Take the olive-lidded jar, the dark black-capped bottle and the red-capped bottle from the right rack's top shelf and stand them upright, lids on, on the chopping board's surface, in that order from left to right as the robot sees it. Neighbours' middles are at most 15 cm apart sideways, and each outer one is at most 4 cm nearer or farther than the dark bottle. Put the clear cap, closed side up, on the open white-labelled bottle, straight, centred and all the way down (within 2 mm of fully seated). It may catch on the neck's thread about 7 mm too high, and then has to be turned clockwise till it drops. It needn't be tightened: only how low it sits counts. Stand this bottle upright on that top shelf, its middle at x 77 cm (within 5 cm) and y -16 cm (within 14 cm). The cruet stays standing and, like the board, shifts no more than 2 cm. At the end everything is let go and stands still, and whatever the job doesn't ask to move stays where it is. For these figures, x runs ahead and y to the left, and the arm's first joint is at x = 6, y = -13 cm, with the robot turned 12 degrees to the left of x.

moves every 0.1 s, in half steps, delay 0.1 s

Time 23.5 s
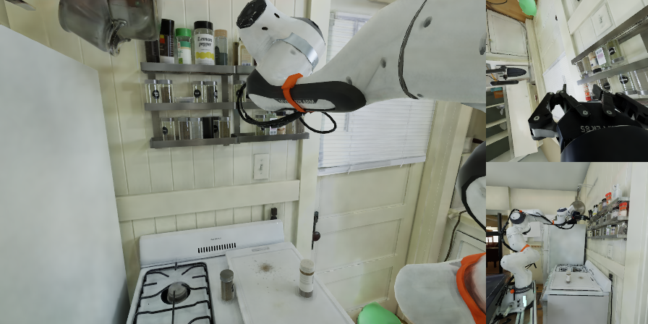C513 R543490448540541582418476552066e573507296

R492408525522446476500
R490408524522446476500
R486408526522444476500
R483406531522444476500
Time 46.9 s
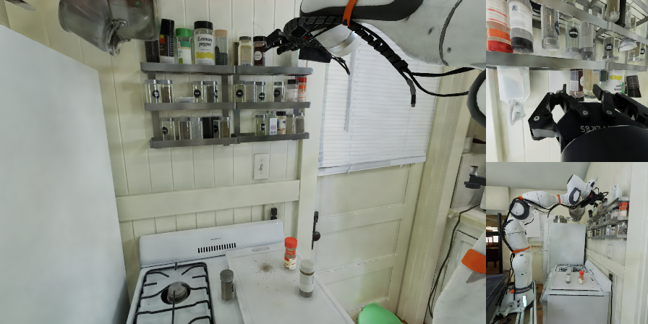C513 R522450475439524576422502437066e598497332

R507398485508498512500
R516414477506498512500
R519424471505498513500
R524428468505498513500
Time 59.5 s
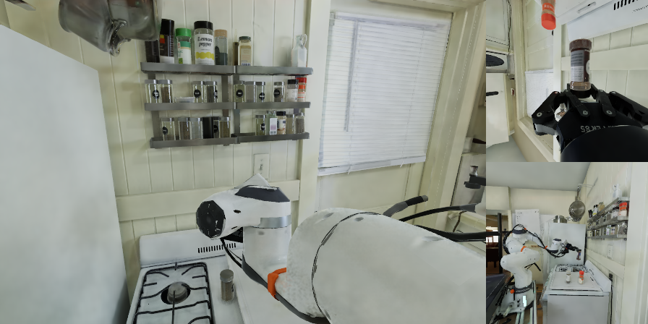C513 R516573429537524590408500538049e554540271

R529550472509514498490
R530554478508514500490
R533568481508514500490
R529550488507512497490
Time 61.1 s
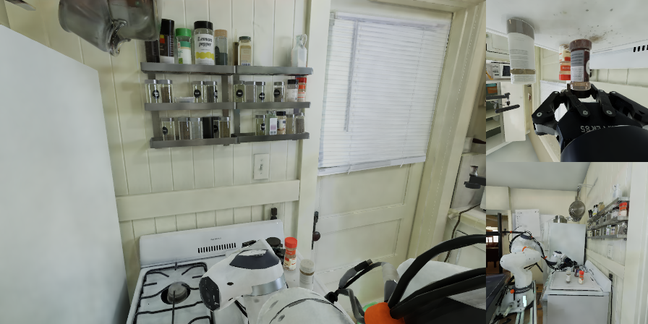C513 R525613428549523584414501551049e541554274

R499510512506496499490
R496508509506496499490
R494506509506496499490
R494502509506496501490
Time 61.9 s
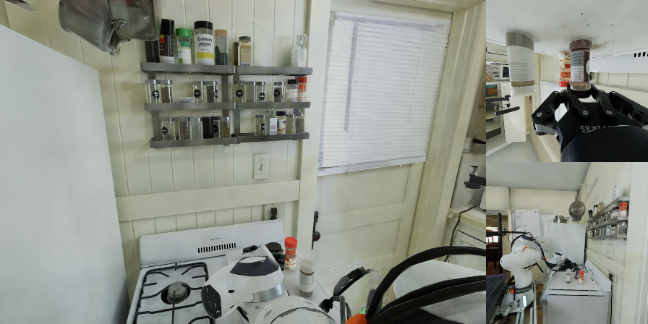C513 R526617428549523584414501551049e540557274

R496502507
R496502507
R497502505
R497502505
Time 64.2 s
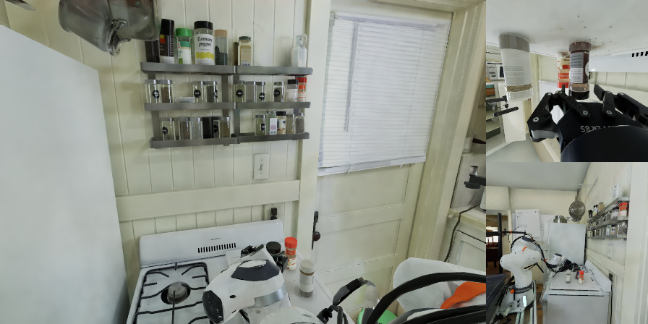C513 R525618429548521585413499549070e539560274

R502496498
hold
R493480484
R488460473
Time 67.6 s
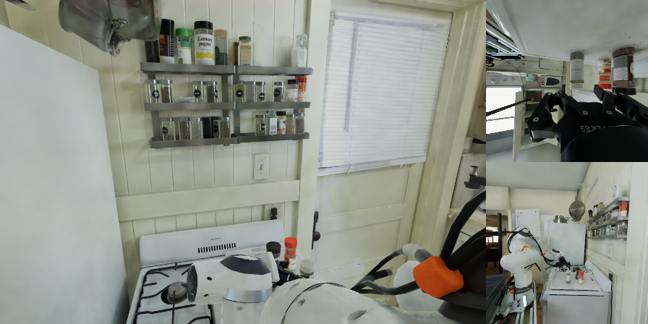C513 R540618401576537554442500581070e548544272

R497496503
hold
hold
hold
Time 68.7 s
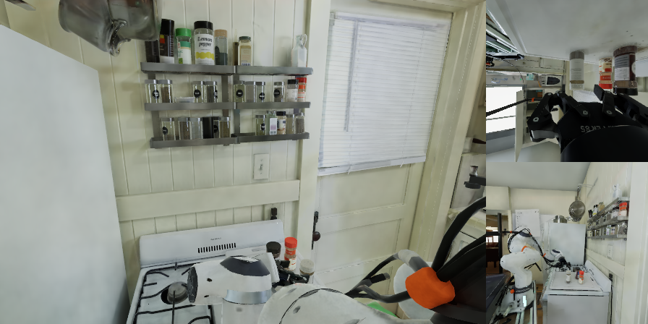C513 R542619403577535553443500582070e546545273

R556542543
R550538540
R536528531
R524520522502494502500
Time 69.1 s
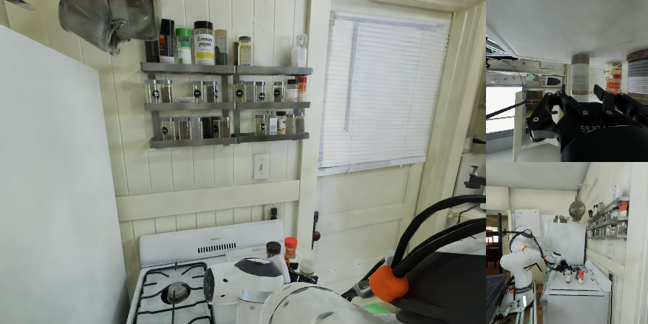C513 R550625408578535552444501583070e543547275

R511514513502494502500
R505510507502494502500
R501508504501494504500
R501506506501494504500
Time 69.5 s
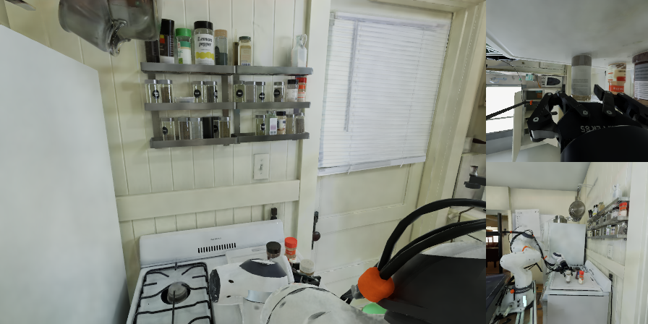C513 R551626409577535553443501582070e542548276

R501506504501496504500
R502504502
R500502500502498502460
R498500498502498500460
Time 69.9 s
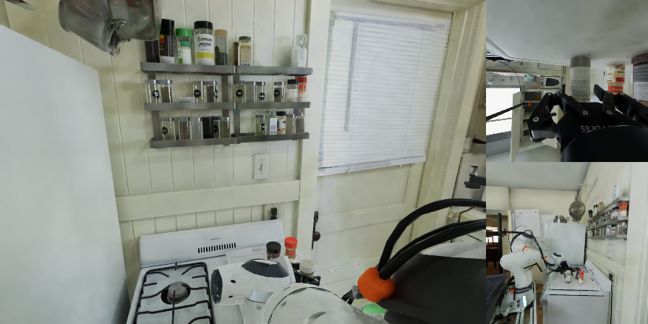C513 R552626410576536554442501581067e542548276

R499500496502498500460
R499500496500498500460
R498500498500500500460
R500500500500500500460
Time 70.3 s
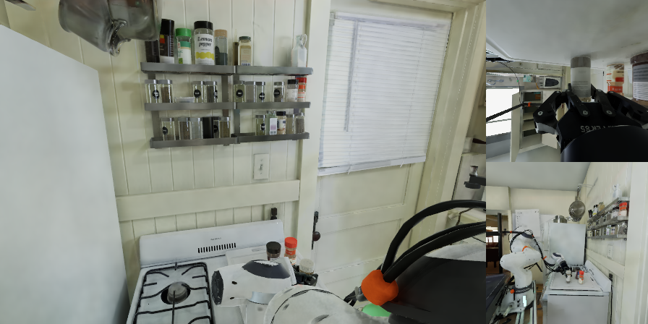C513 R551626410576535555441500581043e543548275

R500500500500500500460
R500500500500500500460
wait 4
R500482500
R500466500
R500448500
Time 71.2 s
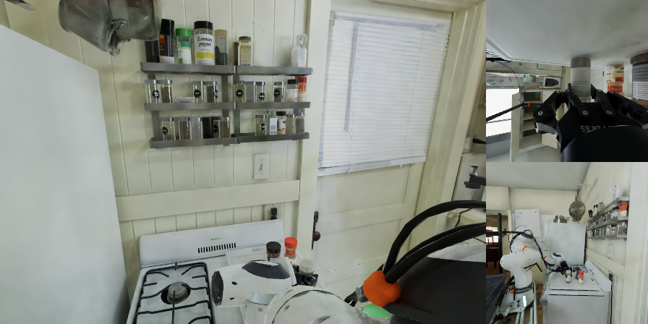C513 R551626410575536555441499581043e544547275

R502438498
R503450497
R505464495495502493490
R507478495495502493490
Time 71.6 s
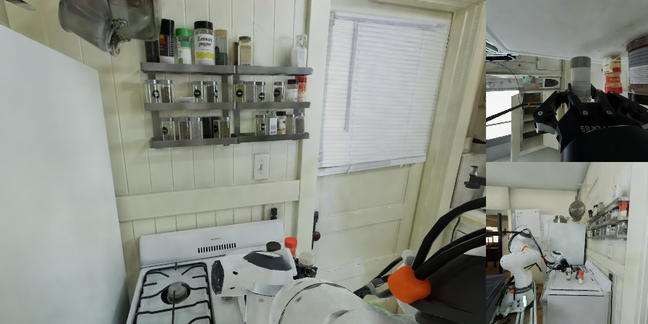C513 R550620410574537556441497581043e546546273

R507484495495502493490
R507484497495502493490
R507484497495502493490
R503488497497500495490
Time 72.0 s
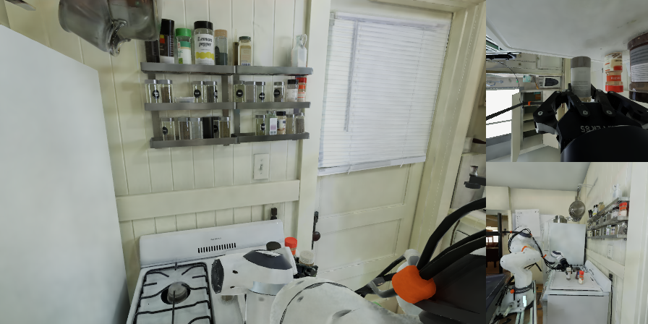C513 R551619410575536555441498581043e546546273

R499494496
R497498495
R497502495
R497502497
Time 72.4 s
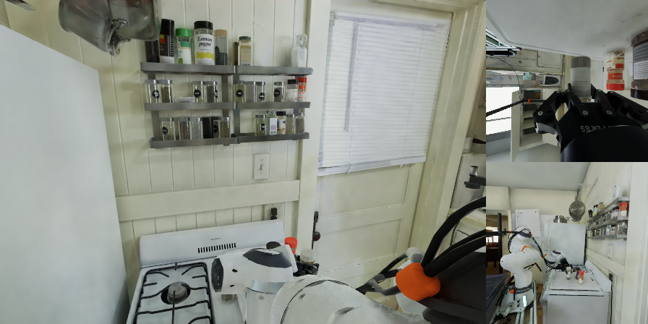C513 R552617410576535555441500581043e546545273

hold
hold
hold
hold
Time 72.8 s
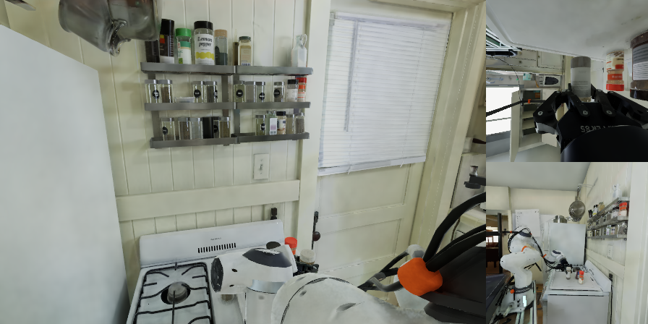C513 R551618410575536555441500581043e547545273

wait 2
R502476502
R502452500
R500412502
R498382500
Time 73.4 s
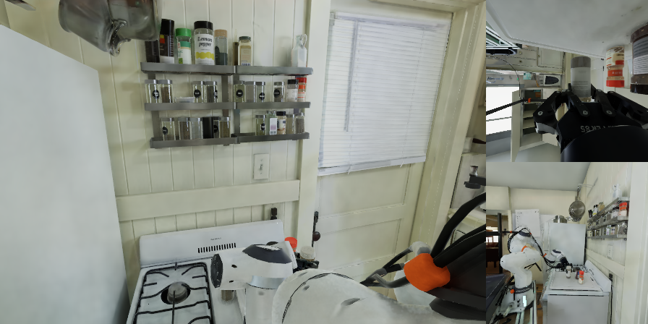C513 R552612410576535555442499581043e549543272

R492362508498494500490
R486356517498488500490
R476358535498480500490
R468362550500474500490
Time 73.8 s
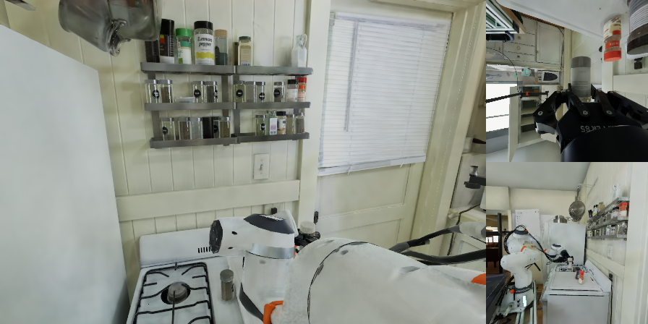C513 R550590413574536558438500579043e555539270

R461364563500470498490
R455366572502464498490
R452366575502462498490
R450366575502462498490
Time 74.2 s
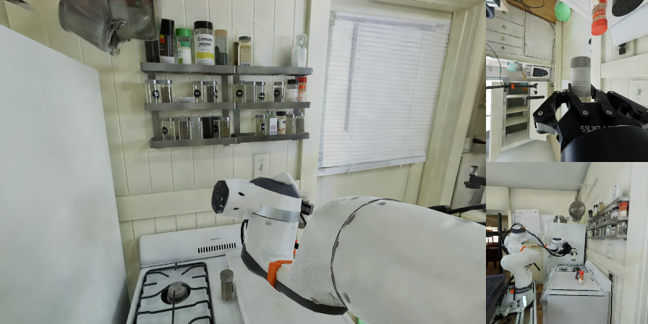C513 R546568423564535568428499569043e558535271

R451364573502460498490
R451362573500460498490
R455360572500460500490
R455358572500460500490
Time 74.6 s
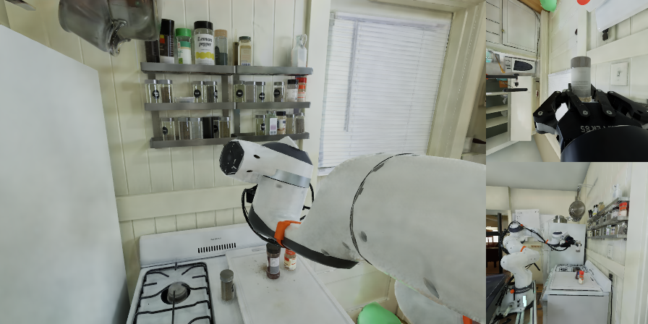C513 R541547433551534579416499555043e560530273

R458356568500460500490
R456354566500460500490
R457352562500458498490
R456348560500458498490
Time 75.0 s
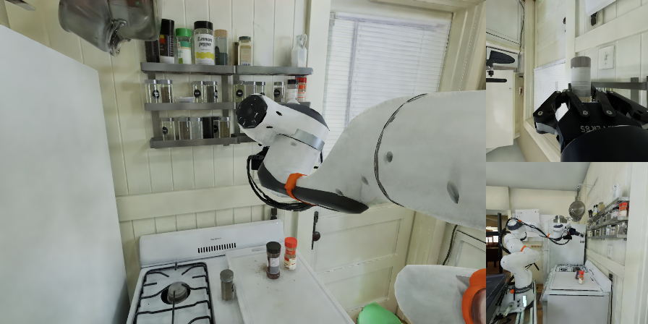C513 R539525442537534586408499540043e565522279

R455346553502456500490
R454346551502456500490
R452344547500456500490
R453342545500454500490
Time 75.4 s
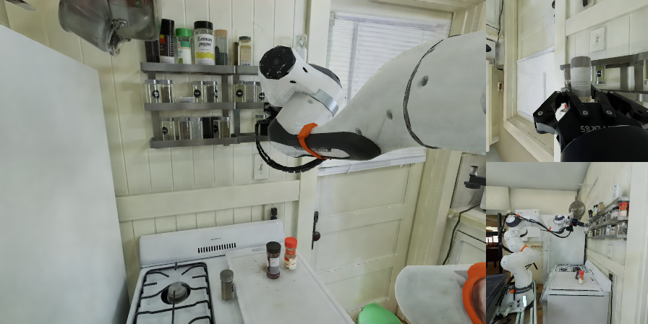C513 R538502450522533592403500523043e572513287

R451338542502454500490
R449336542502454502490
R448334539502452502490
R448330537501452504490
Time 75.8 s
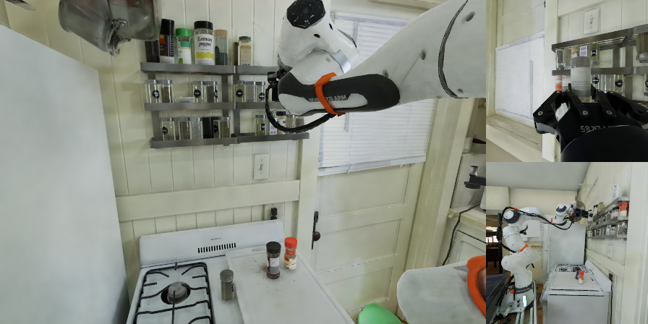C513 R537480457505534594400501505043e582504298

R449326536501452504490
R452324532502454502490
R447328543502456502490
R444332557503458503490
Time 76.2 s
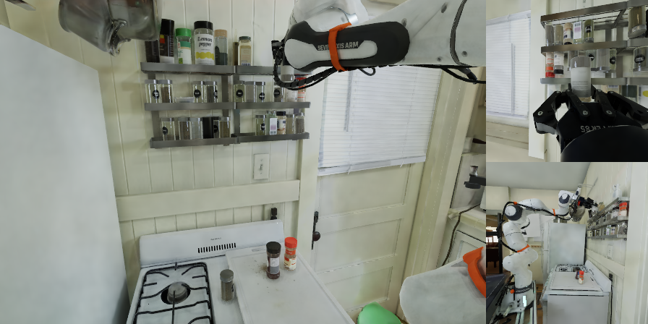C513 R535458464488534593401501487043e589499313

R447376543503468505490
R445410553503476505490
R444434559503480505490
R440440564503482505490
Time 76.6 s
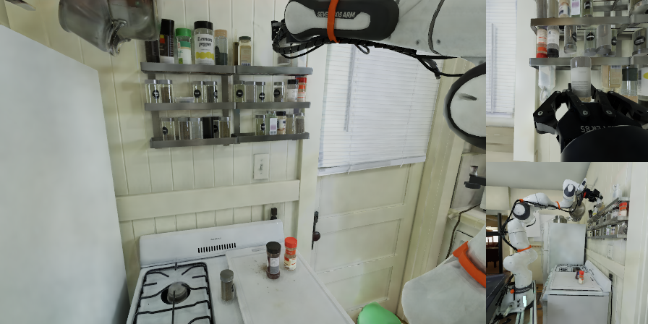C513 R532447475479535591403501477043e589497330

R448444548505486505490
R451448552507490504490
R454452557507492504490
R454454557507492504490
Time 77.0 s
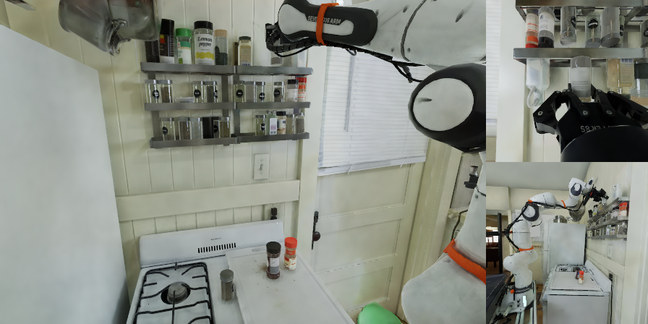C513 R528446486476536590403502474043e588499345

R461454538506492508490
R465466527506494510490
R470474516506494510490
R470478504506496508490
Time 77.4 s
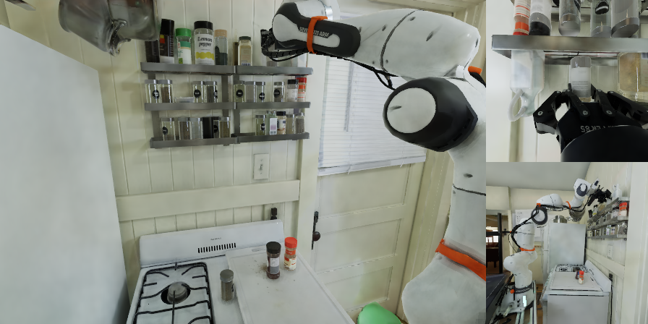C513 R525448496475536590404502473043e586502356

R474480490506496508490
R474480478508496508490
R478478472508496508490
R478476468508496508490
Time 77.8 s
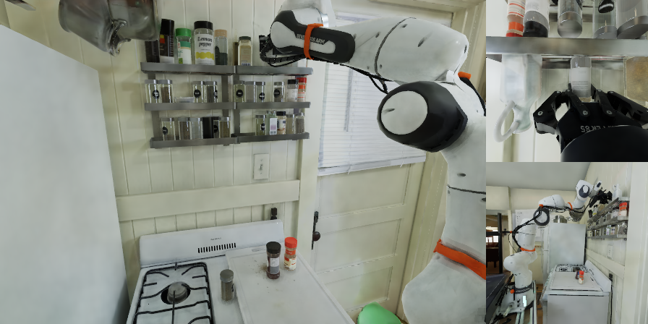C513 R524451499475536590404502472043e585503359

R483482467506496508490
R485488466507498506490
R488492464505498505490
R488498462505498505490
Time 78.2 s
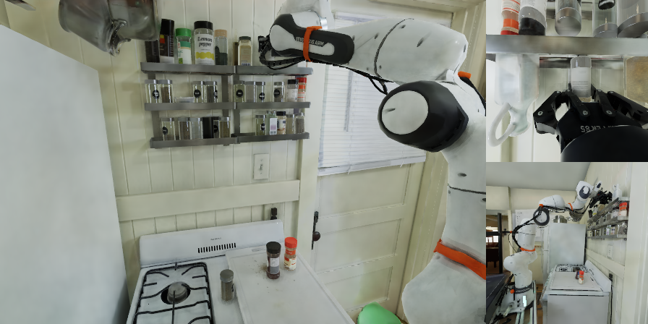C513 R523451499474534590404502472043e586503358

R488502464503498507490
R488502464501498506490
R488502464501498506490
R487500466
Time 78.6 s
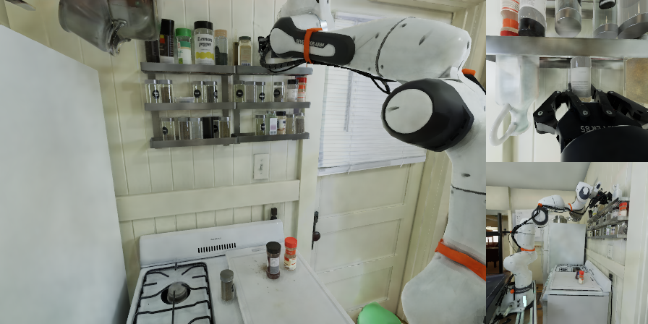C513 R523451499474533591404502472043e586503357

R487500466
R487500466
R487500466
R487500466
R487502466
R487500466499498504526
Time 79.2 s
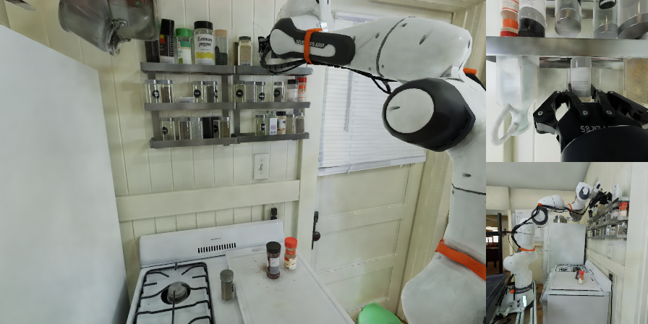C513 R523451499474532591404502472043e586502356

R487502466499498504526
R487500466497498503526
R488494464499498506520
R492482463501496504511
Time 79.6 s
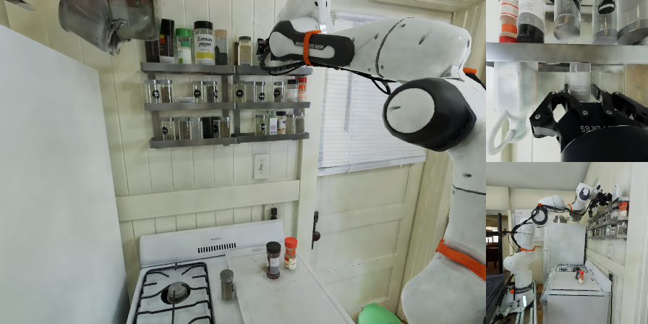C513 R522453499474534590404501472068e586502355

R495480468
R498486481
R499494494
R499500506
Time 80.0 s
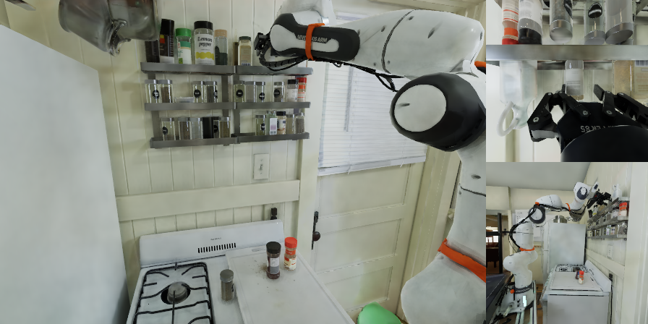C513 R522451494473533590404500472070e587501351

R498502510
R498500510
R496496507
R495496505
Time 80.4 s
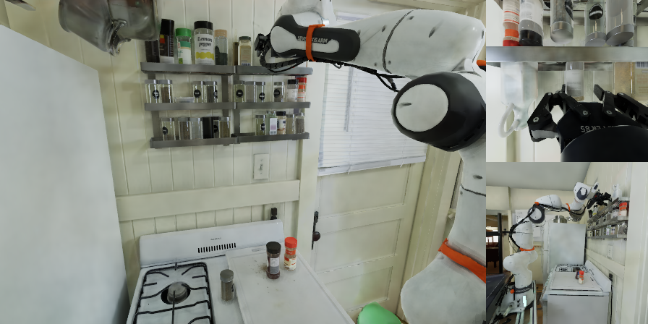C513 R522452494473533590404500472070e587500351

R503492488
R511488472
R523482444
R535480420
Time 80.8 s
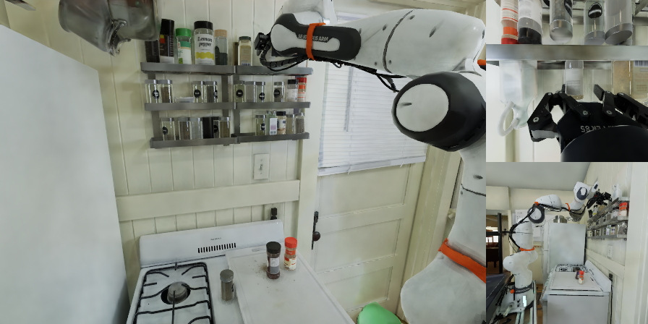C513 R523450493471532590405499469070e587500348

R531488429
R512492421500508498500
R492496420500512498500
R464500426500516500500
